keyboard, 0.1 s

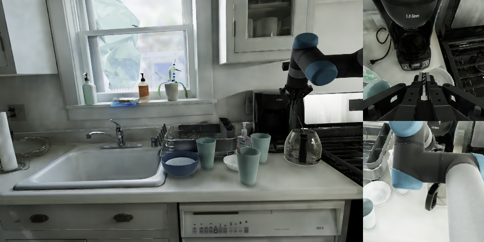R 482 143 937, 19 80 56, 97 -7 -23, 4. Camera 426, -1 22 98, 100 5 0

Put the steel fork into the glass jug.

> d2 f13 x4
